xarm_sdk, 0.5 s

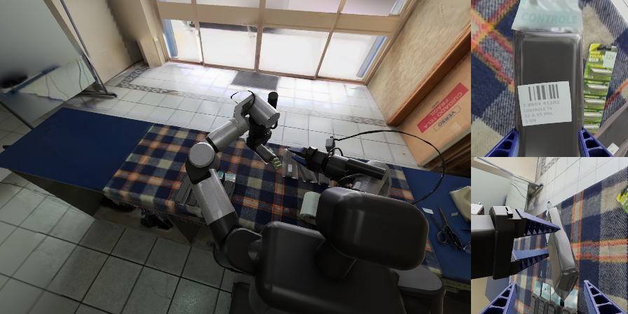R 417 80 214, 57 75 -33, 11 -47 -87, 55. L 483 223 136, 26 0 -96, 71 -68 20, 47. Camera -103 195 800, 60 15 -79, 24 -97 0
right.set_servo_cartesian([417.0, 80.5, 213.9, -110.9, -20.7, -29.3])
right.set_gripper_position(456)
left.set_servo_cartesian([482.8, 222.9, 136.1, 168.5, -10.2, 48.2])
left.set_gripper_position(387)

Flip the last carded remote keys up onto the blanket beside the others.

right.set_servo_cartesian([442.7, 114.2, 198.7, -110.9, -20.7, -29.3])
right.set_gripper_position(450)
left.set_servo_cartesian([488.8, 183.8, 173.6, 159.4, 1.2, 60.6])
left.set_gripper_position(8)
